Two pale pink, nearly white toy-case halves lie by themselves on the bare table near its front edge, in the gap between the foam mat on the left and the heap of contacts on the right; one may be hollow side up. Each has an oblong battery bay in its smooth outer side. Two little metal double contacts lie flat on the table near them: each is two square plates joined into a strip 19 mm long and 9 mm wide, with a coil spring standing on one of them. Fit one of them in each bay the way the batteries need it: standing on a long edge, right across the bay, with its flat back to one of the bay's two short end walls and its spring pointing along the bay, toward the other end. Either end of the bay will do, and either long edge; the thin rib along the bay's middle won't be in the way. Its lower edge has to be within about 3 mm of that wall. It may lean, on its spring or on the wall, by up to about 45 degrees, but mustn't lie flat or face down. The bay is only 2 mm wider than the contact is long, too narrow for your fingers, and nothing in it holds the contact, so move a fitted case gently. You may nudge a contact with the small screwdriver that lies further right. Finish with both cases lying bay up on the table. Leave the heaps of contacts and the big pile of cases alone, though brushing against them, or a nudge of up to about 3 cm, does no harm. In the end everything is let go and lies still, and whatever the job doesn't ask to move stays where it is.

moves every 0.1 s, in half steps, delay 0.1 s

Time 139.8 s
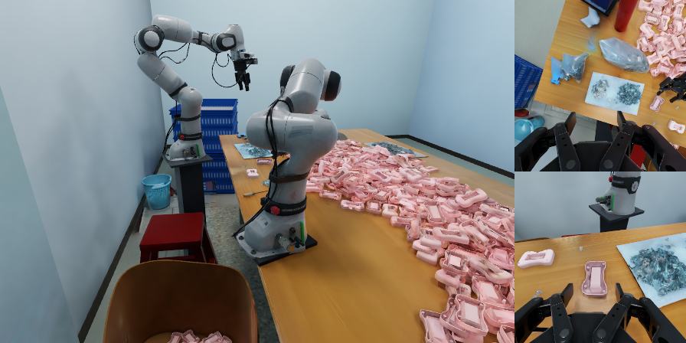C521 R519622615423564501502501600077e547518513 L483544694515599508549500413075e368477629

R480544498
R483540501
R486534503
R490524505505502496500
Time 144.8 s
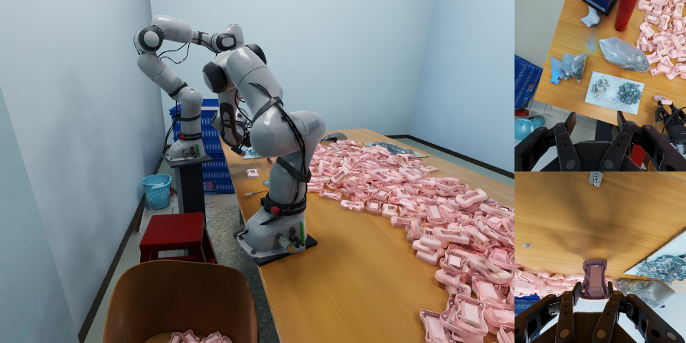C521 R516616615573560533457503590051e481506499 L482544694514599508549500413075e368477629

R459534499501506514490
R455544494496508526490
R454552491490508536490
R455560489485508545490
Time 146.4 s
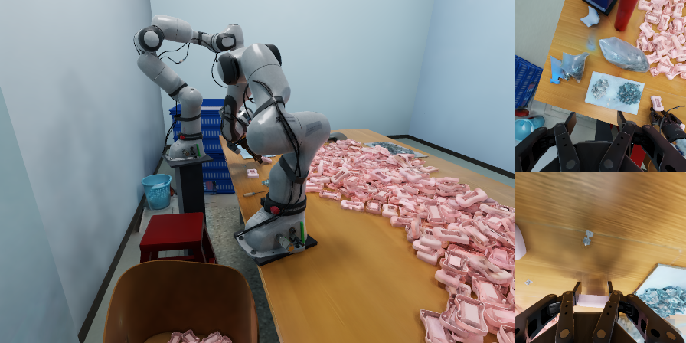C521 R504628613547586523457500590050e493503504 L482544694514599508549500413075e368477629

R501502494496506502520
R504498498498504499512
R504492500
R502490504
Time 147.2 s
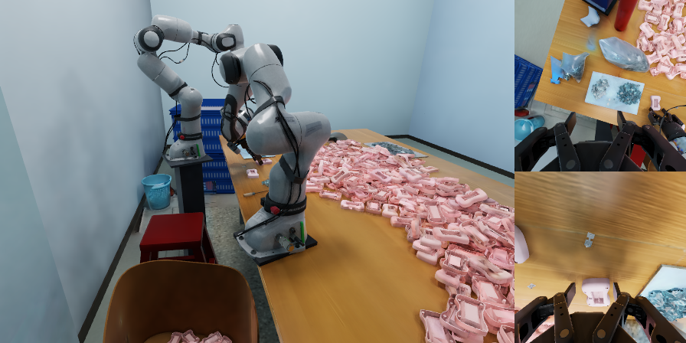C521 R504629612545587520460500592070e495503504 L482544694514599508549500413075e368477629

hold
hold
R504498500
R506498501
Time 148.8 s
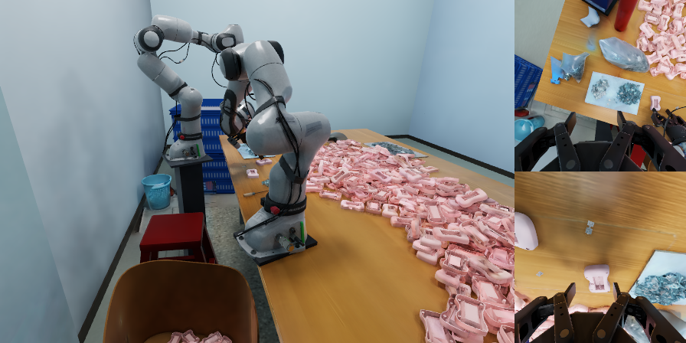C521 R507618611549586516467501594070e497497500 L482544694514599508549500413075e368477629

R557368394497564521500 L518536448496538511500
R564368382499572525500 L530560408492566521500
R565368376501574526500 L540578384490586529500
R564372375502576527500 L547594365492600537500
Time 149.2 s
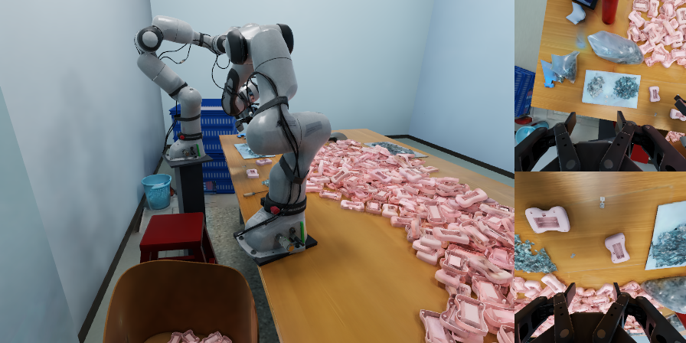C521 R516600599546589502495500600070e502486492 L484548686512599505532501405075e368477632

R558372376503576525500 L552604359495608544500
R556374380506576525500 L554610355502610548500
R554374383509576524500 L559610356506612548500
R553374385511576525500 L564608359513614545500
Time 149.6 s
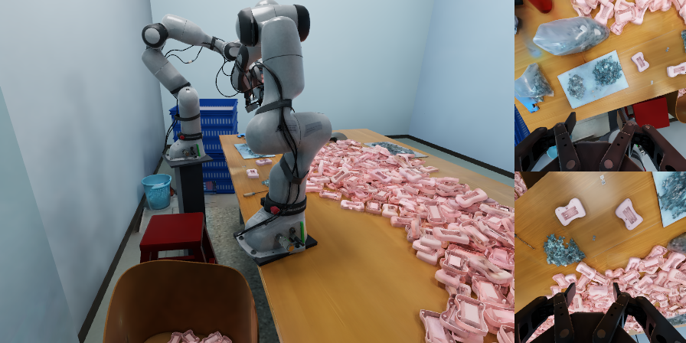C521 R529577581535593486538499593070e513474477 L490564661494600504474502403075e378471641

R552374387513576524500 L568604364518614544500
R551372388514576523500 L569604369525614541492
R550370390515576521500 L572606368529614536492
R551380388518578520500 L574608365534616532484
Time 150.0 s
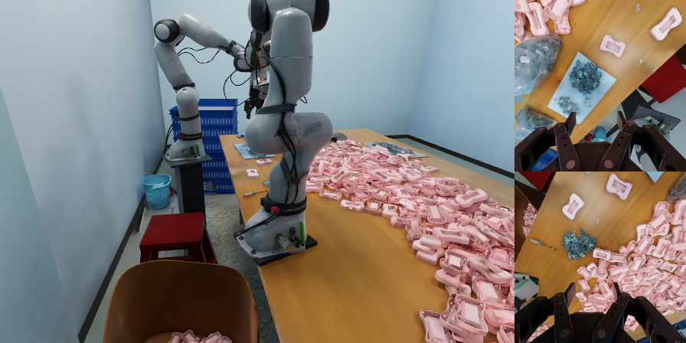C521 R540557565522596480570499571070e522467461 L496579640484596523427504432068e398466643

R552392387521582520500 L575610361536616529491
R559420379525588517500 L574612358537614524483
R566444371526594515500 L574614353537612520490
R572474361529600513500 L574614353537610515483
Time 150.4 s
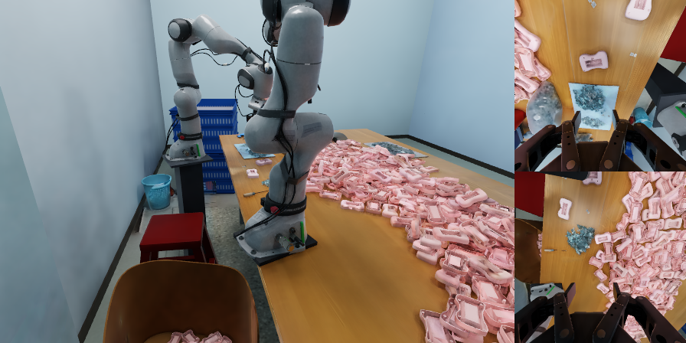C521 R550543550511598482591497541070e528465444 L503591622494589546403506476055e418466639

R574494353531604511500 L573616352538608511491
R578506351534608506500 L567614361534594506486
R580510355538610499500 L562614369529580501493
R586510358537610492500 L554606390521554501494
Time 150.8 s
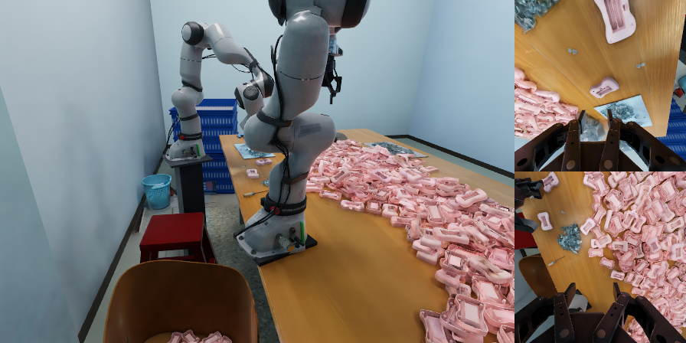C521 R566542525499600491598500481070e529469418 L512606599524578558406503535037e439473630

R593508357535608484500 L549600408516536500500
R595506361531606479500 L541586431512518500500
R596504364529602475500 L541574448509508501500
R589502379523586477500 L533560464507504500500
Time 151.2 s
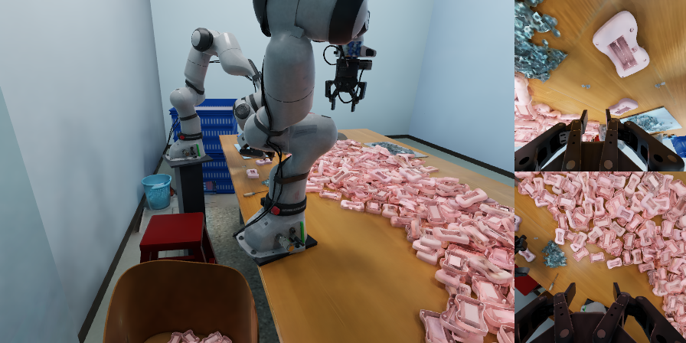C521 R581544503503600503573500432070e519477399 L516618586533576556413502549036e450481623

R583498389519572476500 L529548475507502500500
R569494413513548482500 L524536487507502500500
R558492435509532485500 L519526495508502498500
R544490459507518488500 L517520499508502498500
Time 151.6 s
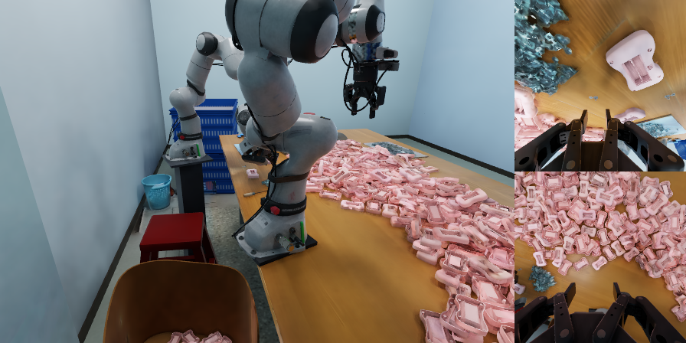C521 R590545488510599506552500415070e508482391 L518621583532576556413501549036e454485620

R536490475506510490500 L513518501508502498500
R525490489506506490500 L513518501508502498500
R521488496506504490500 L512520500508502498500
R516486500506502490500 L510520499505502499500
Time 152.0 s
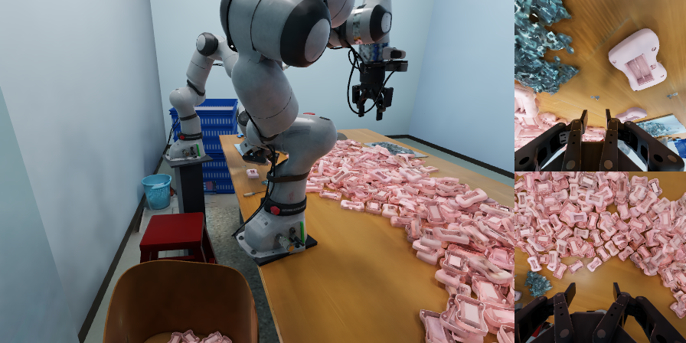C521 R594546483511599506548500412070e505483391 L519621583533575557413501549036e455486620

R516486500506502490500 L505518499
R514486499505502491500 L503512499
R514486499505502491500
R510488499505502491500 L502494501
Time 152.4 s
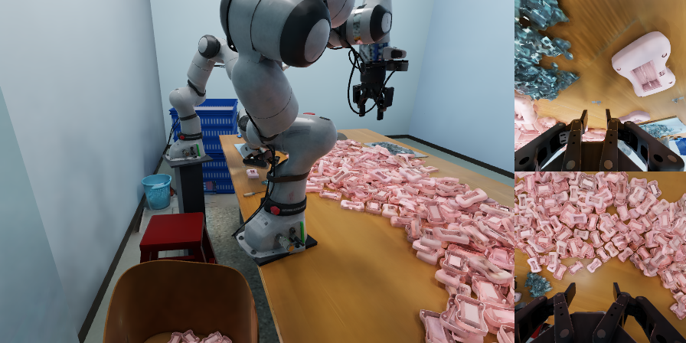C521 R595545484512599506548500412070e505484391 L519625583533574558413500550036e457489618

R505492499504502493500 L502492501
R501496498 L499492502
L498492503
L498492503
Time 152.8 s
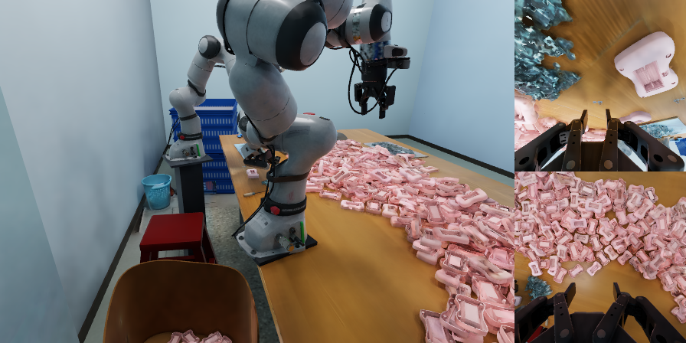C521 R596544483516598509547500412070e504485390 L520625583533574558413500549036e457489618

L498492503
L498492503
L498494503
L496494502
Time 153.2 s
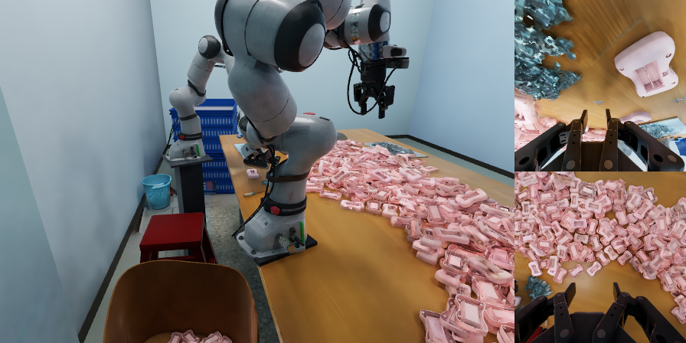C521 R595544483516598509547500412070e503485389 L520624583533574558413500549036e457489618

L495496504
L495498504
L495500504
L496500502
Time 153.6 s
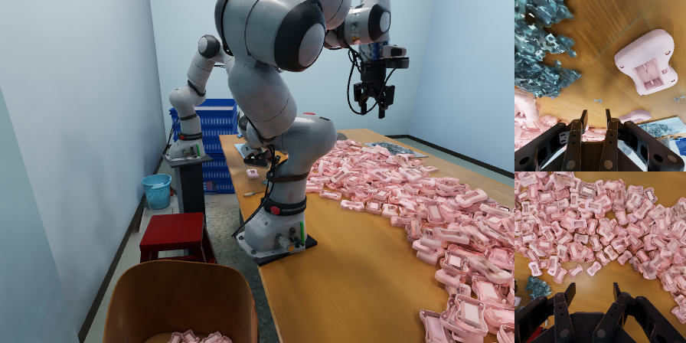C521 R595544483516598509547500412070e503485389 L520624583534574558413501550036e456488618

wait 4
L500506500
L502510501
L504518505
L506526506
L509534508
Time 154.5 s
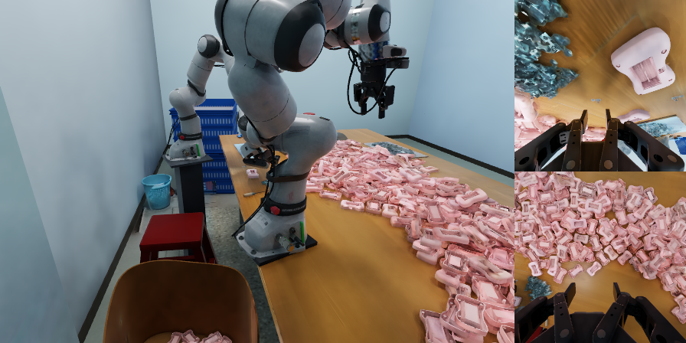C521 R595544483516598508547500412070e503485389 L519624584534574559413500550036e456488618

L510540506
L511542502
L508542498
R502496501 L508538495
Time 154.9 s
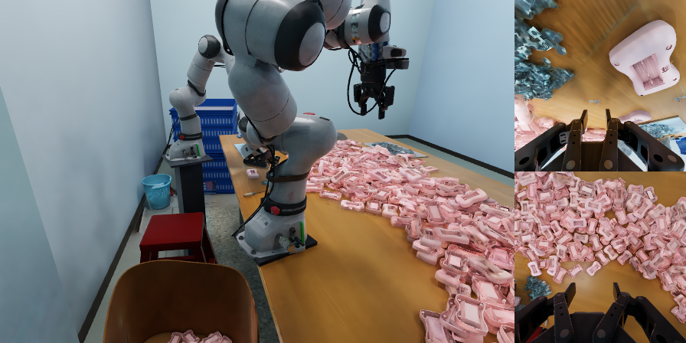C521 R595544483516598508547500412070e503485390 L520626586534574559414499550036e457489618

R502496501 L509534493
R502496501 L509530493
L510526492
L510526492
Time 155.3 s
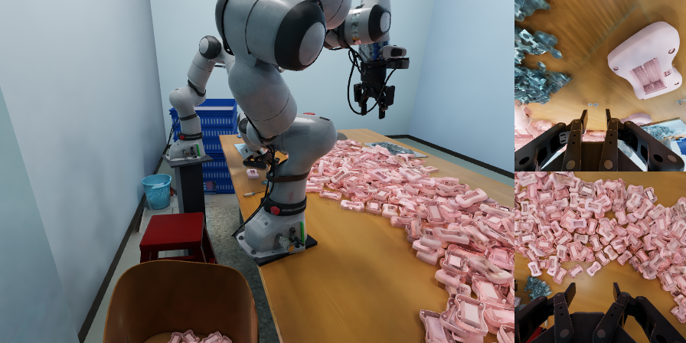C521 R596544483516598508547500412070e503485390 L520627586534574559414499550036e457489618

L510524492
L510524492
L509522493
L509518493
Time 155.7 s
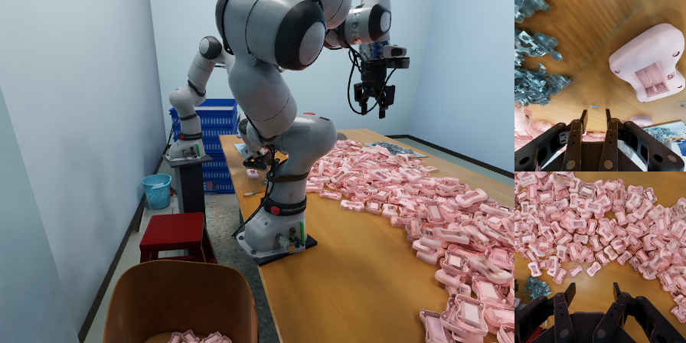C521 R596544483516598508547500412070e503485390 L520629586534574558413500550036e458490618

L509510493
L506504494
L500500500
hold
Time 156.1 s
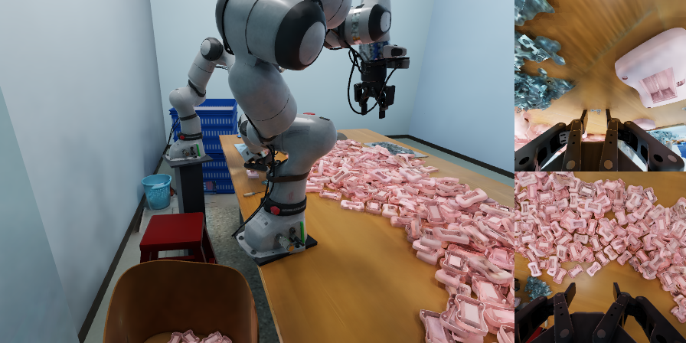C521 R596544483516598508547500412070e503485390 L521630585534574558413500550036e459491617

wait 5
L497502501
hold
hold
hold
hold
L497502501500500500465
L497502501500500500465
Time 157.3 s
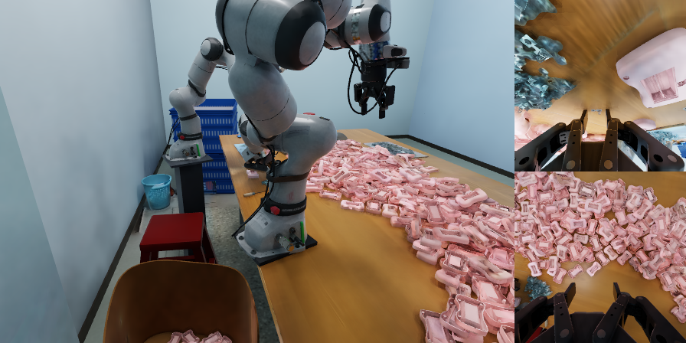C521 R596544483516598508547500412070e503485390 L521630585534574558413500550036e459491617

L497502501500500500465
L497504501500500500480
L498504499499500502483
L498504499499500502483
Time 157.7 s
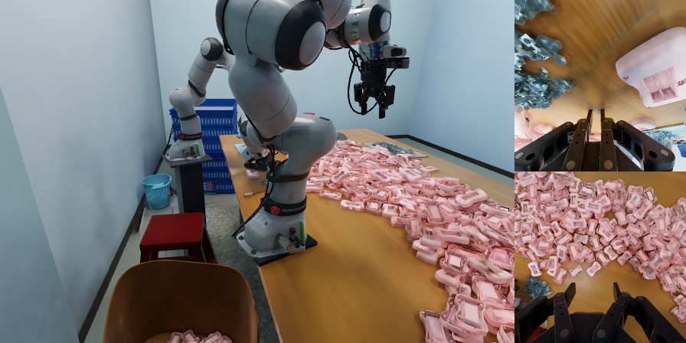C521 R596544484516598508547500412070e503485390 L521630585534574558413500550017e459491618

L498504499499500502483
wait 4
L498498499
L498492499
L497478501
L499464502
L499448506489496507490
L498434511479492511490
L497426521464486521490
L493422535453482528490
L491426546440478529490
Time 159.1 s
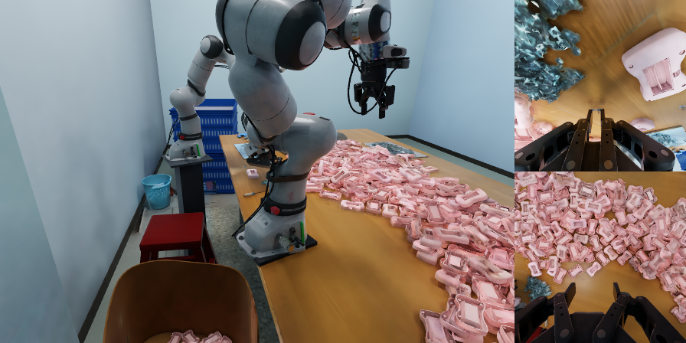C521 R596544484516598508547500412070e503485390 L522627584527582551411501545017e457487622

L489432554433476530490
L486442555430476528490
L483452551430478523490
L484468546430478519490
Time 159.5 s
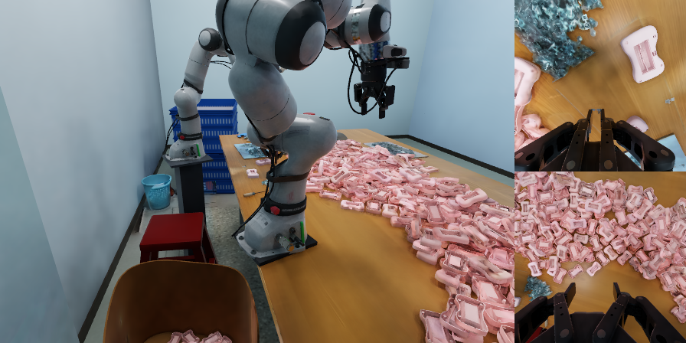C521 R596544484516598508547500412070e503485390 L522621590506598521405500531017e452479637

L482478541430478516490
L485488537432478513490
L489494538431478510490
L492500533439480505490
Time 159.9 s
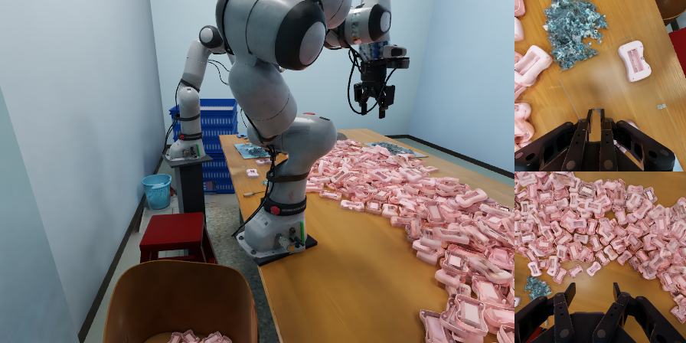C521 R596544483516598508547500412070e503485390 L521620596496598483402499517017e449476650

L496508523444484504490
L500516507457490502490
L503520490467494501490
L507514481478496498490
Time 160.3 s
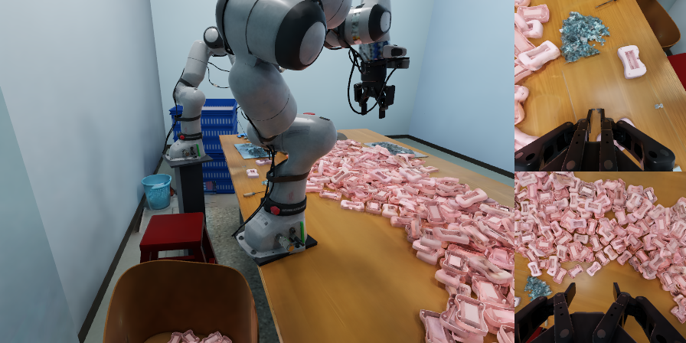C521 R596544483516598508547500412070e503485390 L520623603495590458400499508017e450478663

L506508475485500498490
L506496478490502497490
L508488484493502496490
L510484487496502495490
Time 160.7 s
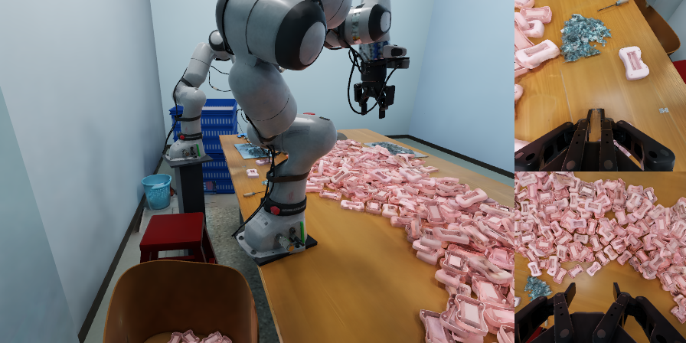C521 R596544483516598508547500412070e503485390 L519626601495588454400498506017e453482668

L510482487496502495490
L509484489495504497490
L509484489495502497490
L507486492
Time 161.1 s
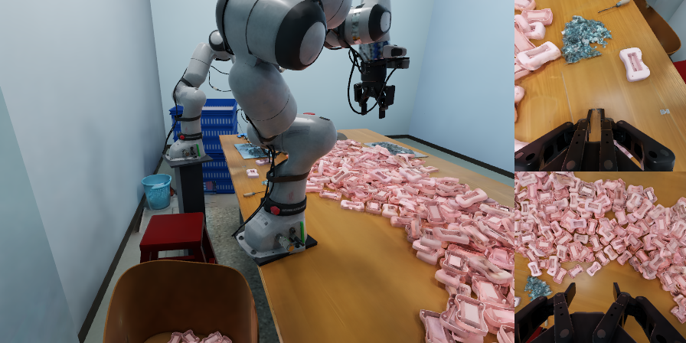C521 R596544483516598508547500412070e503485390 L520625600496588453400499506017e453482668

L504490498
L502492501
L500496504
L498498503
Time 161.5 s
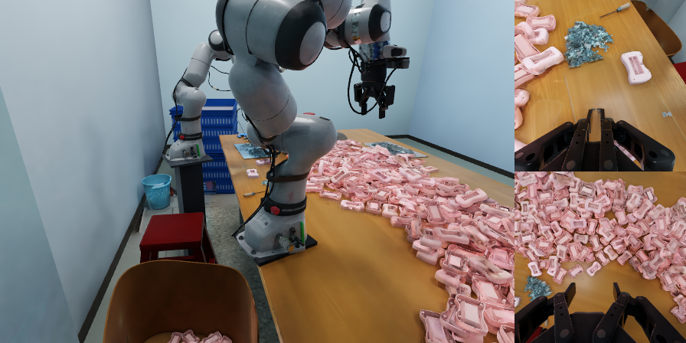C521 R596544483516598508547500412070e503485390 L521624600497587451400500507017e453481668

L496498502
L496498502
hold
hold
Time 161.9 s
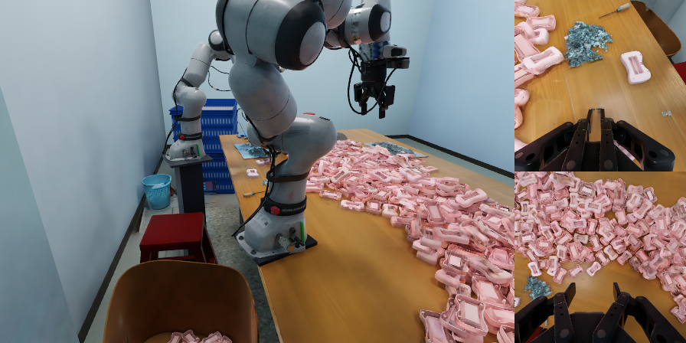C521 R596544483516598508547500412070e503485390 L521624600497587451400500507017e453481668

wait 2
L499502502
L499506502
L499514502
L499522502
L499530502
L499536502
L499538497
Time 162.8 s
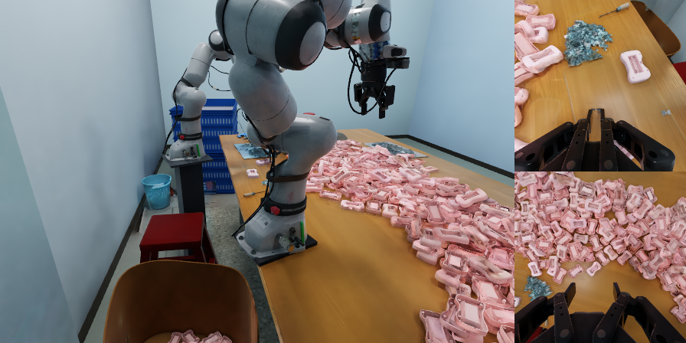C521 R596544483516598508547500412070e503485390 L521625601496587452400499507017e453482668

L501538494
L502536492
L505534491
L505532491
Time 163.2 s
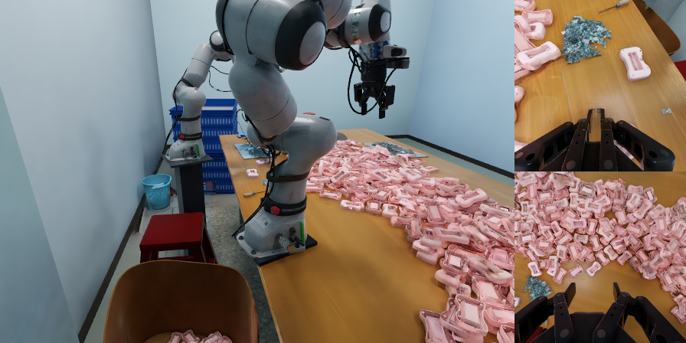C521 R596544483516598508547500412070e503485390 L520626601496588452400499507017e454482668

L505530491
L507526492
L507526492
L507524492
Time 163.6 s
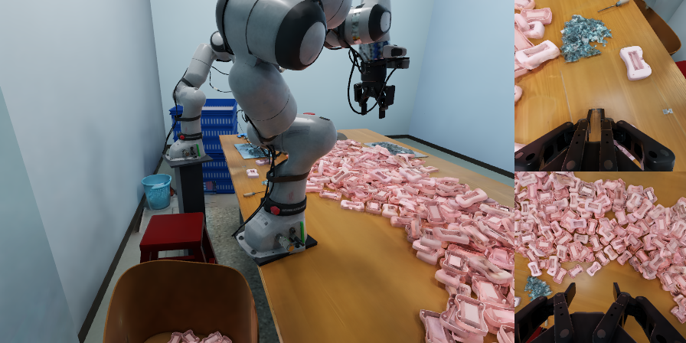C521 R596544483516598508547500412070e503485390 L520627601496588452400499507017e455483668

L507524492
L505522491499502497514
L504516493498502499505
L505508496500500500505
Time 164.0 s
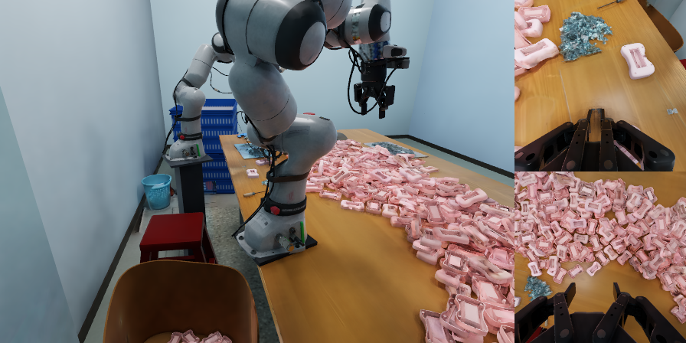C521 R596544483516598508547500412070e503485390 L520630600496588452400500508023e457485669

hold
L496500502
L493496503
L493496503
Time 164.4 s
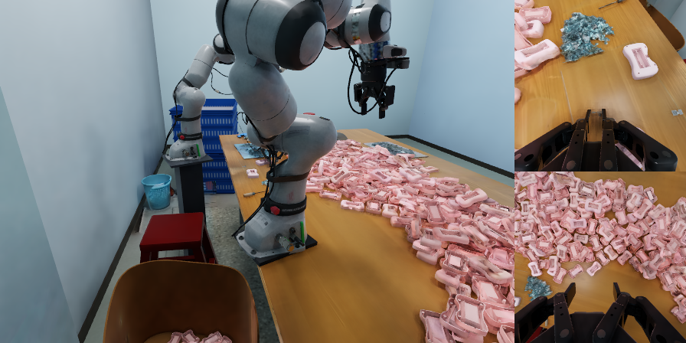C521 R596544483516598508547500412070e503485390 L521630600497587451400501508022e458486669

L493496503
L493496503
L493496503
L493492503
L493490503
L493484503506498501514
L493478503509498501514
L493474503522498499516
L494470506533500499505
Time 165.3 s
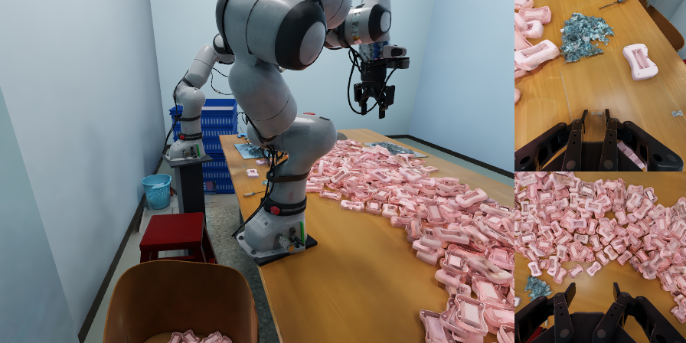C521 R596544483516598508547500412070e503485390 L521630599497588452400500508036e458485667

L495470509550500498500
L498468508561500495500
L500500500500500500500
L500500500500500500500
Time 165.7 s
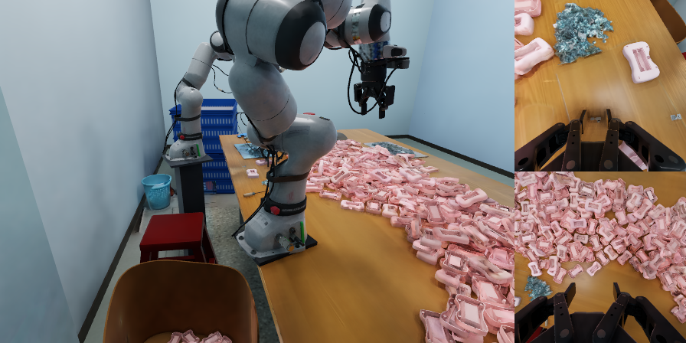C521 R596544483516598508547500412070e503485390 L520630597496593463400499510038e457482660

L504496500
L502494497
L502494497
L503492499496500500500
L503490499494500499500
L504484505489500498500
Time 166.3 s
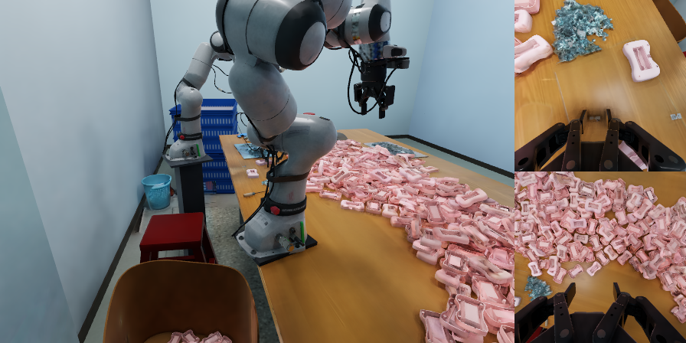C521 R596544483516598508547500412070e503485390 L520631597496593462400499509038e457483660

L505480508484498500500
L503478511488498500500
L498478511496498500500
L492482505513498498500
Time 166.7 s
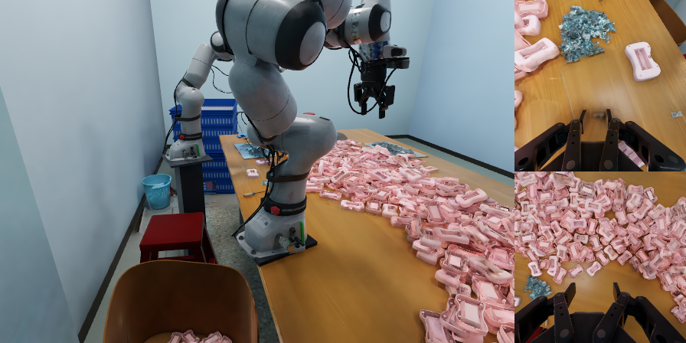C521 R596544483516598508547500412070e503485390 L523629599498591459400501508038e457482662

L489482498527500498500
L491482499544500496500
L496476502557498495500
L501466503556498492500
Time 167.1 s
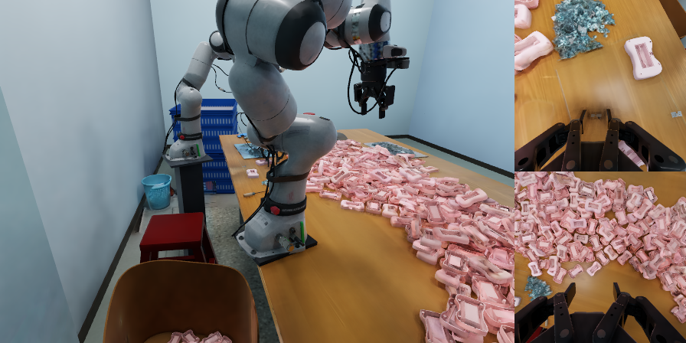C521 R596544483516598508547500412070e503485390 L521631598497595470400500509038e456481656

L501464503552498494500
L501468510540498496500
L503476518530496497500
L504486521517496499500
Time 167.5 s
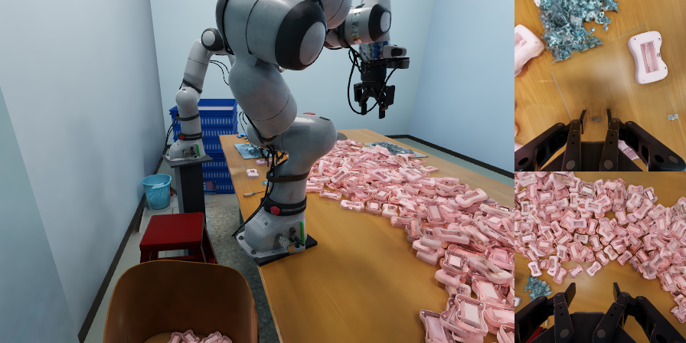C521 R596544484516598508547500412070e503485390 L521628596500600493400500510038e452478642

L503492523510496499500
L501496522507496500500
L499500518504496500500
L497502512
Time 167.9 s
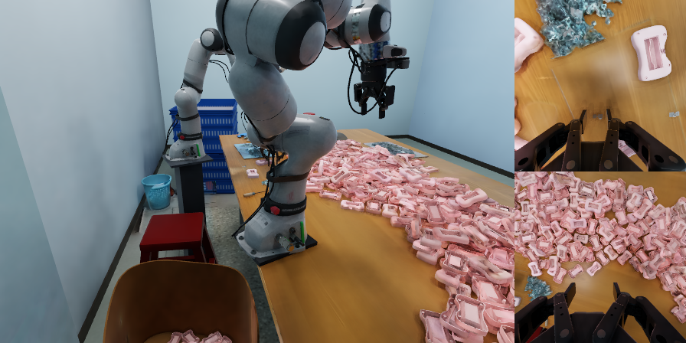C521 R596544484516598508547500412070e503485390 L522628597501600498400501509038e452478640

L495504509
L496506507
L496506507
L497504505
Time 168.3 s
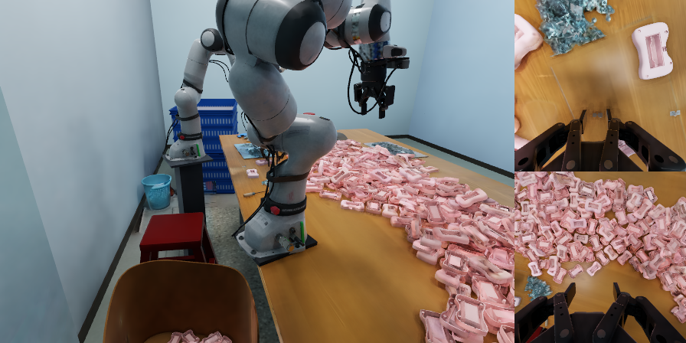C521 R596544484516598508547500412070e503485390 L521629598500600498400500509038e452478640

L497502505
L500500504
L500500504
hold
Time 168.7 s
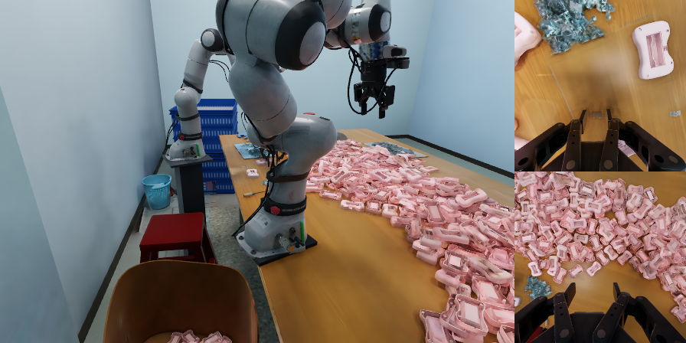C521 R596544484516598508547500412070e503485390 L521629598500600499400500508038e452478640

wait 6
L499500502
L501502503
hold
hold
hold
hold
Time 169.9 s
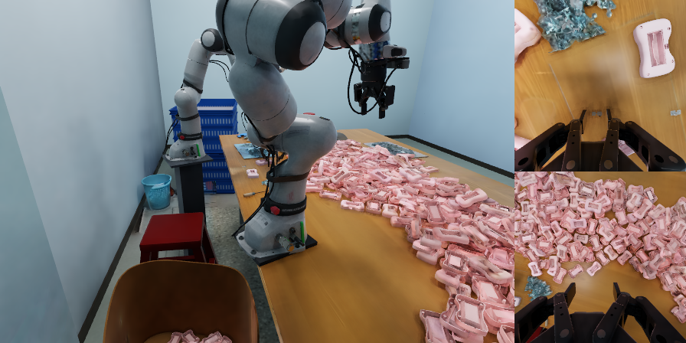C521 R596544484516598508547500412070e503485390 L521630599500600499400500508038e452478640

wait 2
L500502500500502500462
L500502500500502500462
L500502500500502500462
L500500500500502500477
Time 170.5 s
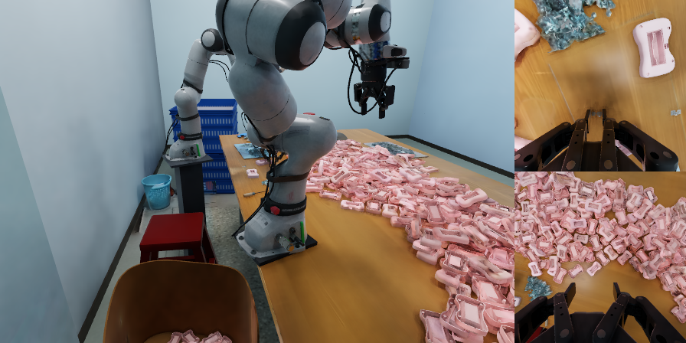C521 R596544484516598508547500412070e503485390 L521630599500600499400500508021e452478640

L500500500500500500483
L500500500500500500483
L500500500500500500483
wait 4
L500494500
L500488500
L500474500
L500460500
L499446506500486500490
L493434512500474500490
